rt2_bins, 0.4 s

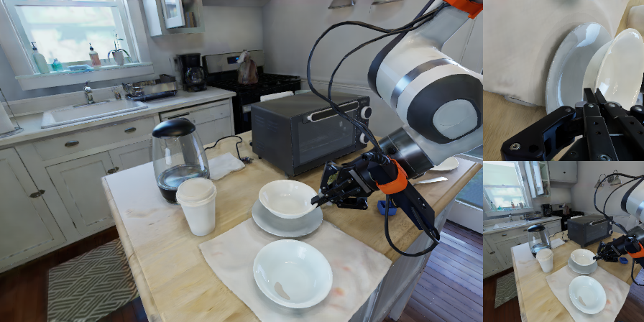R 525 93 71, 61 39 -69, 58 36 73, 4. Camera 289 477 404, 71 -53 -46, -63 -78 -6

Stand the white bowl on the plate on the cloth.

0 129 127 118 128 127 127 255
